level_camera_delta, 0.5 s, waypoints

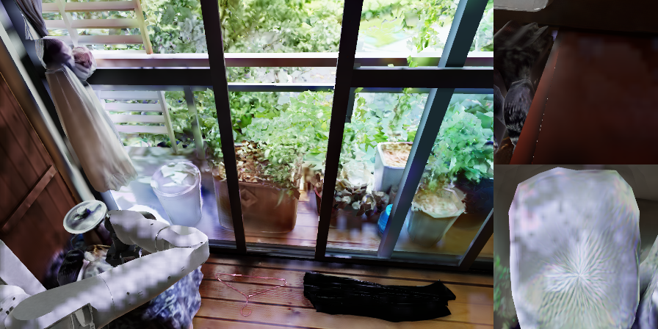R -571 1228 778, 4 94 -33, -99 0 -11, 89. L -1001 862 578, -1 100 -2, -100 -1 6, 89. Camera 1707, -4 67 74, 100 7 0

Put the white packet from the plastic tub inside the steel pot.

R498578484499499500501
